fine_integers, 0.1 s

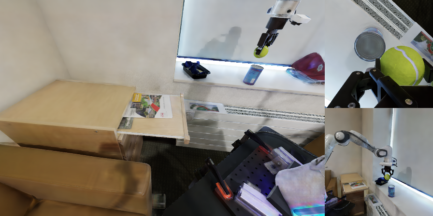R 438 -521 243, -2 0 -100, 0 100 0, 66. Camera 138 358 408, 62 -45 -64, -54 -84 6
43832,-52109,24336,42,-31220,14,6564

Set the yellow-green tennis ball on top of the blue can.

44320,-52314,24540,120,-31360,18,2580
